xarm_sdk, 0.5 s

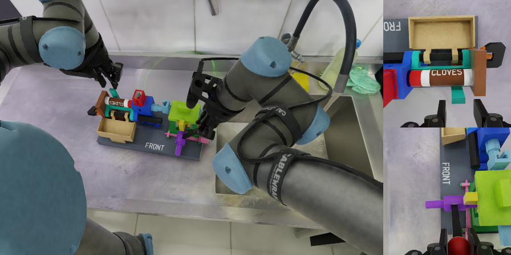R 394 40 431, 4 42 -91, 99 -11 0, 27. L 527 331 435, 0 0 -100, 10 99 0, 35. Camera 73 10 1020, 47 8 -88, 9 -100 -4
right.set_servo_cartesian([394.3, 39.7, 431.1, -179.8, -24.7, 83.8])
right.set_gripper_position(266)
left.set_servo_cartesian([527.0, 330.8, 434.8, -179.9, -0.2, 174.1])
left.set_gripper_position(338)

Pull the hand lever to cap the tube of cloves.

right.set_servo_cartesian([392.7, 25.5, 421.8, -179.8, -24.7, 83.8])
right.set_gripper_position(0)
left.set_servo_cartesian([527.0, 330.8, 434.9, -179.9, -0.2, 174.1])
left.set_gripper_position(337)
